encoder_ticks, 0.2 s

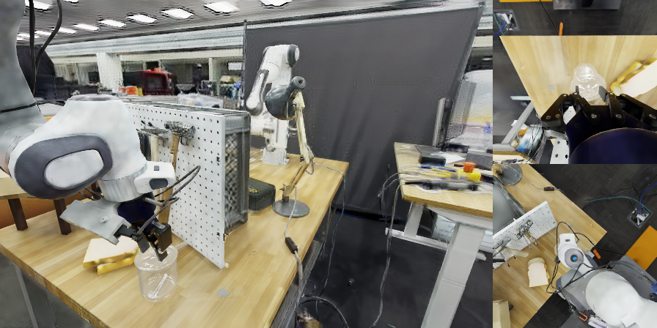R joints -23 14 12 -155 -3 181 -11, 453 -70 114, 22 0 -98, -1 100 0, 52. Camera 150 -471 467, 83 46 -30, 49 -87 3
1791,2202,2183,287,2013,4104,1927,52

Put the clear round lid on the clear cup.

1787,2202,2187,291,2014,4108,1926,52
